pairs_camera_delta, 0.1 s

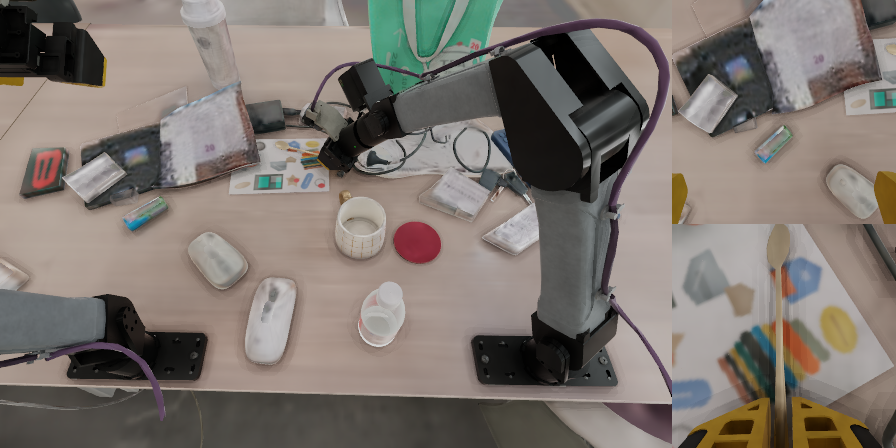R -23 -143 701, -58 15 80, 42 -78 46, 7. L -348 -182 408, 1 5 100, 100 2 -1, 93. Camera 550, -1 -51 -86

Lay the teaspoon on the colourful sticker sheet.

R: position x=+0 y=+0 z=+0 rotation rx=+0.0 ry=+0.0 rz=+0.1 grip=-7
